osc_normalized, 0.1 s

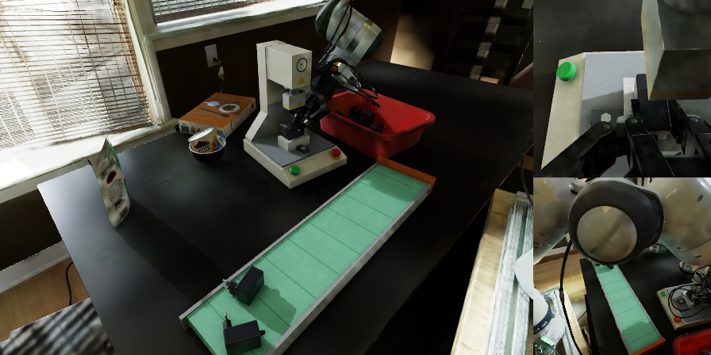R 639 -219 113, 24 68 -69, 94 -35 -2, 28. Camera 191 502 535, 51 -63 -59, -80 -60 -4

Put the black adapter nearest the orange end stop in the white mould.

[0.003, 0.005, -0.015, 0.000, 0.000, 0.000, 0.99]
